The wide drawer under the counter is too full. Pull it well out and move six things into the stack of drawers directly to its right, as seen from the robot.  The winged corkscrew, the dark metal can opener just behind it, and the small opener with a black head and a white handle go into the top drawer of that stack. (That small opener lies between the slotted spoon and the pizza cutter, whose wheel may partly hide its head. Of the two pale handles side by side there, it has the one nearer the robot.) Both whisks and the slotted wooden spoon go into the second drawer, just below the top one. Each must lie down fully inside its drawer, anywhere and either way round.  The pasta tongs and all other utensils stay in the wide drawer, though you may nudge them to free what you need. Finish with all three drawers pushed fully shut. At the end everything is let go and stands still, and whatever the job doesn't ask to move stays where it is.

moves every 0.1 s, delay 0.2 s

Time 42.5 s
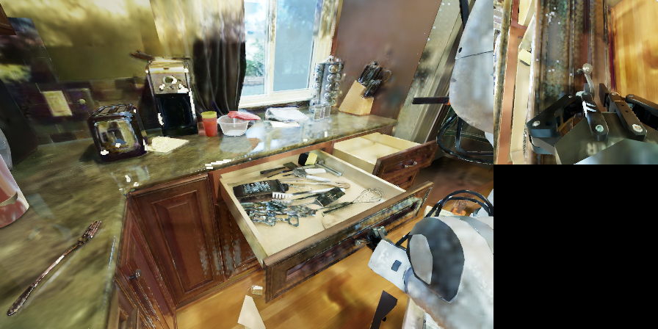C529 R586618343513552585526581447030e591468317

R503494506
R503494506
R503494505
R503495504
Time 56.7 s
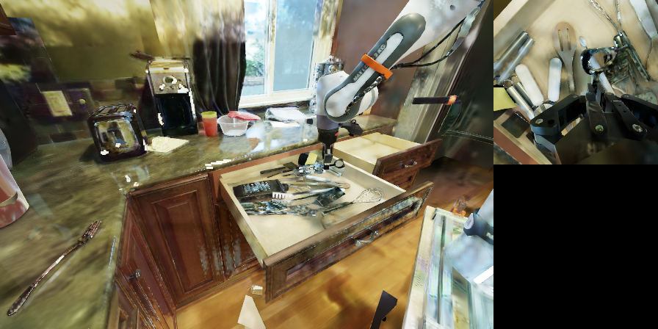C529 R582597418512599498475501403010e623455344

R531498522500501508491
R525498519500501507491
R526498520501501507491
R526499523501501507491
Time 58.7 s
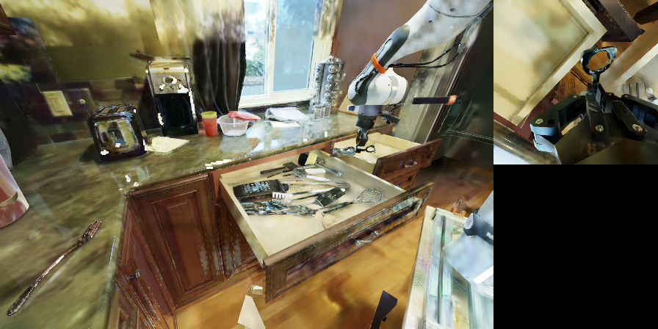C529 R630596451500600498465498406010e626460357

R537503525501502504491
R532503522501501504491
R533503523501501504491
R533503524501502504491
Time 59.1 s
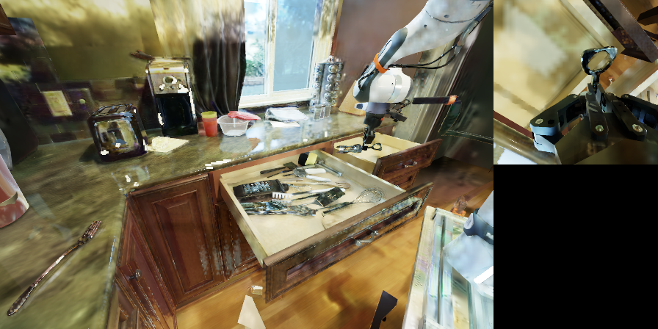C529 R642595457498600498462498408010e626462362

R536503527501502505491
R530504524501502505491
R531505525501501503491
R533506526502501502491
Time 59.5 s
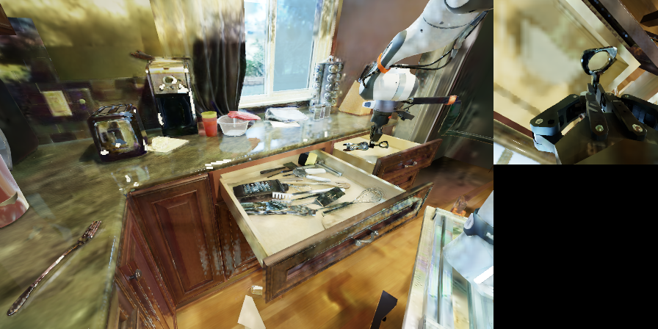C529 R653595463496600498460497409010e627465368

R531507525503501501491
R528511522505500495491
R524514519507499489491
R519517517510498482491
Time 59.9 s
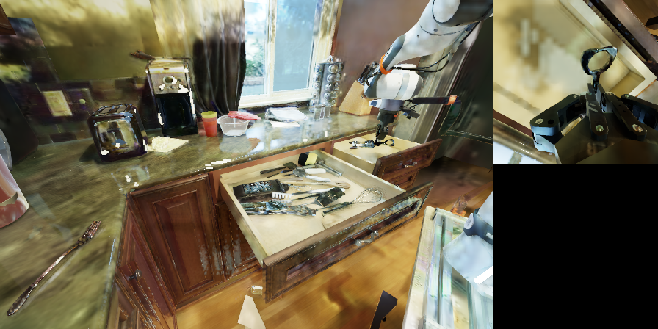C529 R663596469499600499458499409010e627469373

R519518513511497477491
R518519508511498474491
R518519504512498474491
R521519504512498475491
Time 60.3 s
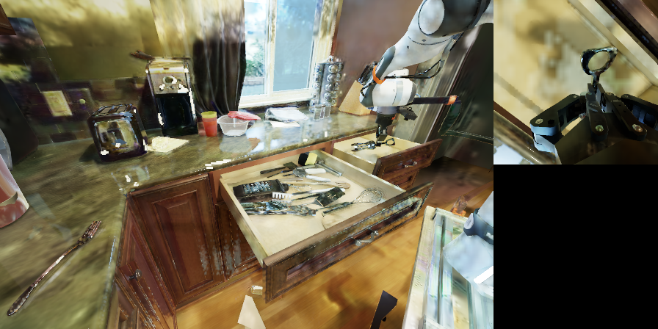C529 R668600474518598508463515408010e621473375

R523519506512499477491
R526523515510500489491
R527526524508500501491
R528526530506501509491
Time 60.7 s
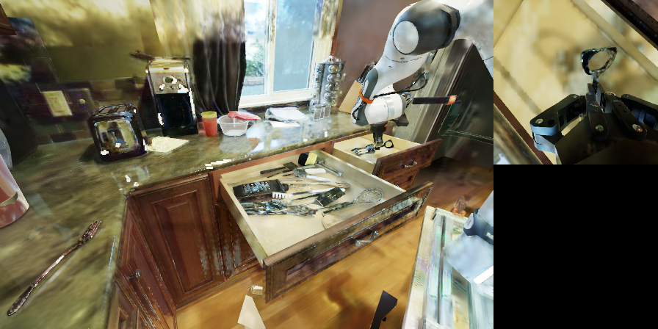C529 R670606476538591518470530409010e613480378

R527527536505501516491
R525527541505500519491
R521528542505500520491
R515523534505500515491
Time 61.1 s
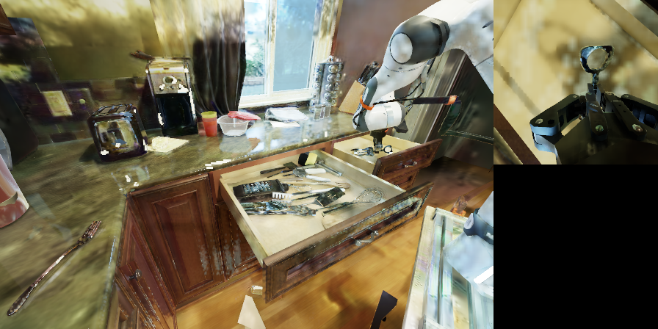C529 R676613484529593521467530411010e621485386

R510520526503500509491
R504516518502500505490
R499514513502500503490
R499512509
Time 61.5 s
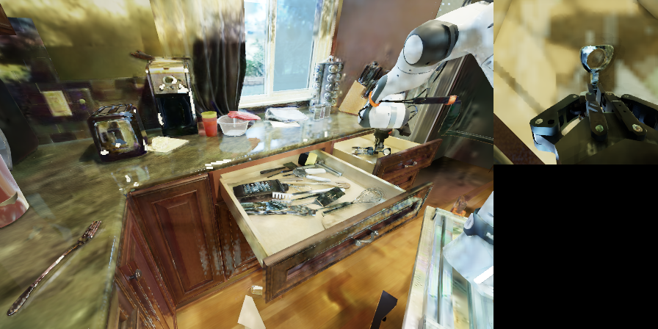C529 R681618492519595523463529412010e633488391

R501511506
R503509504
R504508502
R504508501501500502516
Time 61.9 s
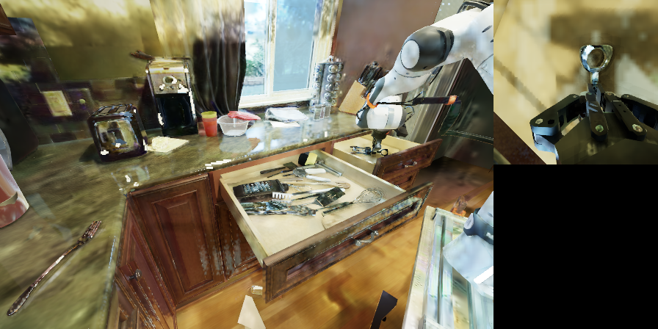C529 R680619495519595524464529411010e633490393

R504508500501501502516
R504508500501501502516
R504508499501501502513
R504506500
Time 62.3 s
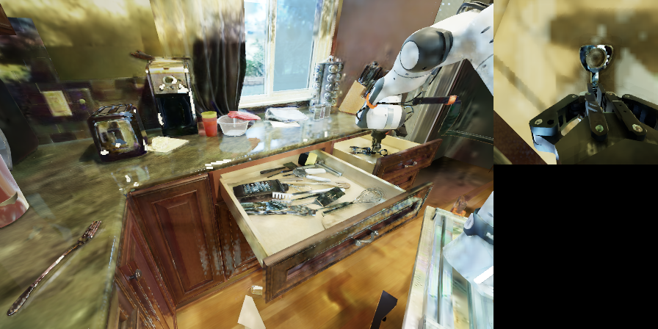C529 R680619495519595524464529412017e633491393

R503503500
R502500501
hold
hold
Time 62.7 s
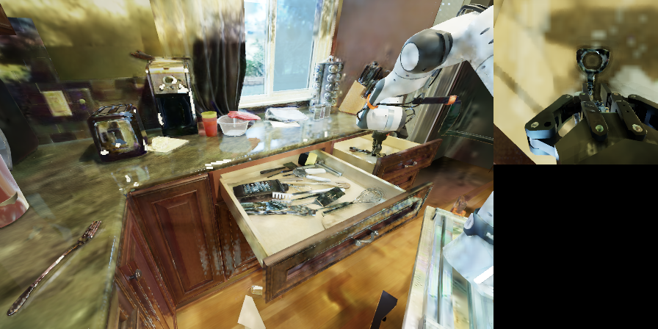C529 R681621495517596524463529412025e634492394

hold
hold
hold
R494485480499500492500
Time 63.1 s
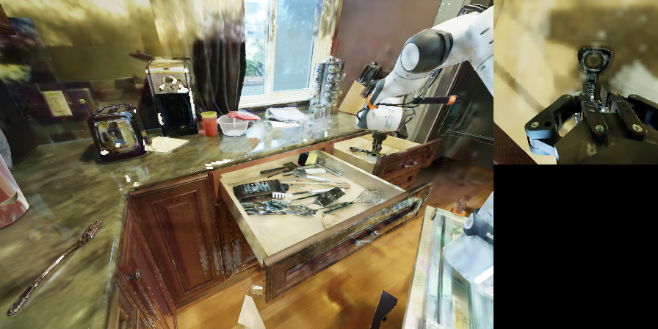C529 R681621495517595525463530412025e633492394

R487470461498500484500
R479457442496501477500
R470448430496502475500
R474458442497502483500
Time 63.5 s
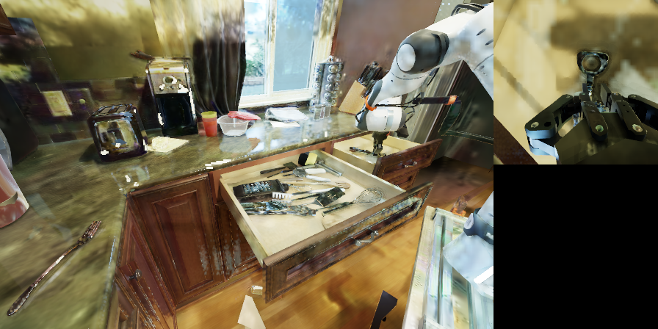C529 R681617491529593524468532411025e625490390

R476469446496501492500
R482479450494501499500
R484480450492501503500
R486482457493501504500
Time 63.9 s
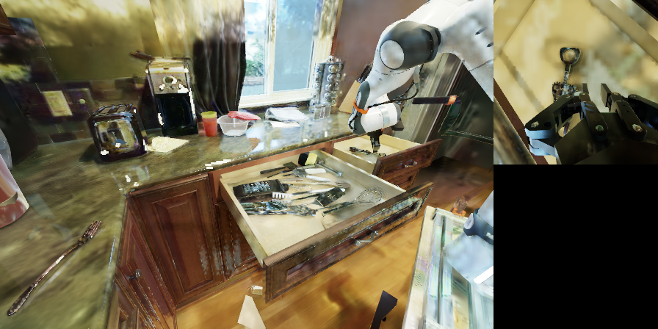C529 R670608480541588522475535410025e607484379

R478482456492500507500
R472484454491499508500
R467484451490499509500
R471486456491499508500
